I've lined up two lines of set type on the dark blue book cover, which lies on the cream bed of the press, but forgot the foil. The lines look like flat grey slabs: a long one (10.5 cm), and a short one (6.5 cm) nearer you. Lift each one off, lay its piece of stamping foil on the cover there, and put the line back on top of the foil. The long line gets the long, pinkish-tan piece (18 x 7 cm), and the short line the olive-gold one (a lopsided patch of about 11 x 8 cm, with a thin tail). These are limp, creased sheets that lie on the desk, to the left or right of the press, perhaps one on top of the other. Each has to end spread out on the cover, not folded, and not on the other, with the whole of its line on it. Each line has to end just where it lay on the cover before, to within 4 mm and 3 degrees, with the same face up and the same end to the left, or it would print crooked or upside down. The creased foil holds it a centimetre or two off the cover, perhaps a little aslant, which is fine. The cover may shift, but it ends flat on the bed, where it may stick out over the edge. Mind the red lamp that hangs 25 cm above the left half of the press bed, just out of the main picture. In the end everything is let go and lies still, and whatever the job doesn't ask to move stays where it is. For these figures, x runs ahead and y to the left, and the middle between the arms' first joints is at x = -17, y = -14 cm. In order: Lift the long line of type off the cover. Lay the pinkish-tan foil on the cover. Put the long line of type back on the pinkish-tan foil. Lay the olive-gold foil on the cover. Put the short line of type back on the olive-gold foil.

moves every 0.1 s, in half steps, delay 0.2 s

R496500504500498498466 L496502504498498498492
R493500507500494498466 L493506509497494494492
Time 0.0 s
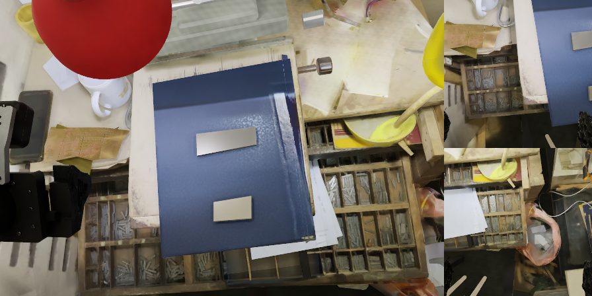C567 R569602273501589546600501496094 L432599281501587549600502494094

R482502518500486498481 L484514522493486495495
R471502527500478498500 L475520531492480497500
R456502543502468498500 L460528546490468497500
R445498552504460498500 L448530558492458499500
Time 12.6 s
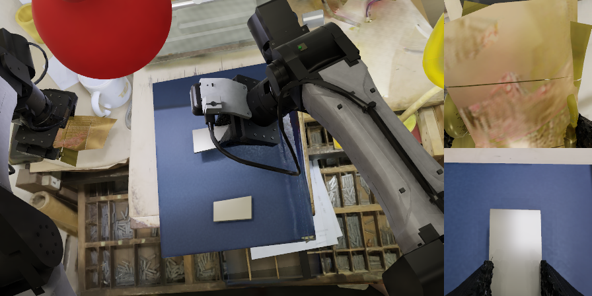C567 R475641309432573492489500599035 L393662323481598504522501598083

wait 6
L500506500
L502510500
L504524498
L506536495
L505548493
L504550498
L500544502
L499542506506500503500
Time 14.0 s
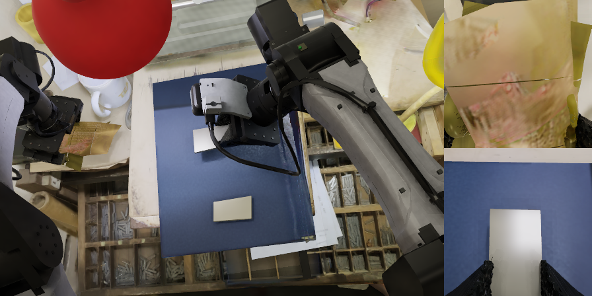C567 R475641309432573493489500599035 L393667321482598501522503598083

L499532506506500503500
L499526506
L499514506
L498508504
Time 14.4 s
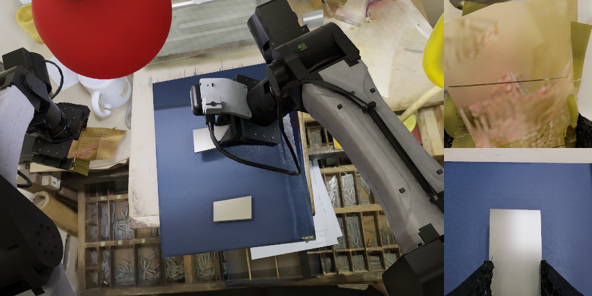C567 R475641309432573493489500599035 L394673321482598502522502598083

L500508500500500502514
L502508496
L502508496
L502504496498500500494
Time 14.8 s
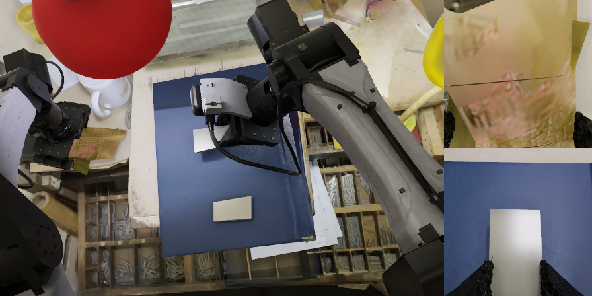C567 R475641309432573493489500599035 L393674322481598504522500598086

L500500500500500500495
hold
hold
hold
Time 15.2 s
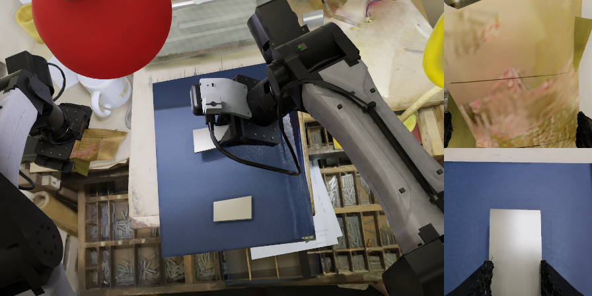C567 R475641309432573493489500599035 L393675321481598503522501598088

hold
L500494500496500498500
L500488498490500497500
L498482502487500495500
L502486496481500494500
L507518485475500490500
L514544476471500491500
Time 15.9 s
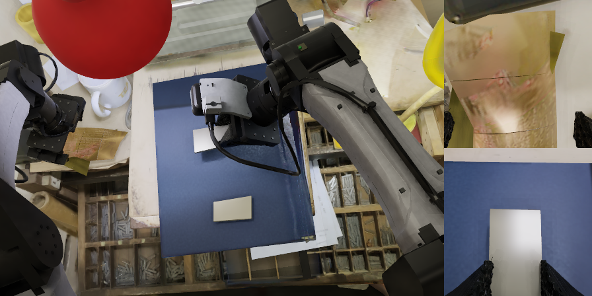C567 R475641309432573493489500599035 L392668325480598507522497598088

L515554472473500491495
L513546475477500492495
L510536481483500494492
L509534485485498495492
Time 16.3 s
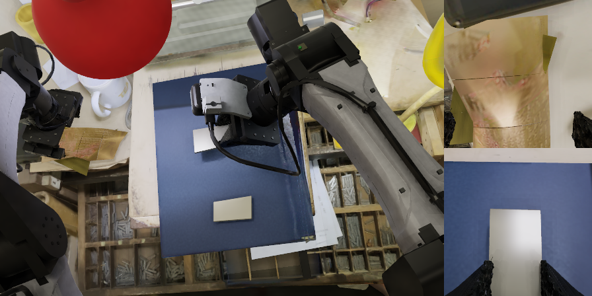C567 R475641309432573493489500599035 L392667325481598502522502598085

L509536485485500495493
L509536485485500495500
L507534487487500495500
L505524489492500497500
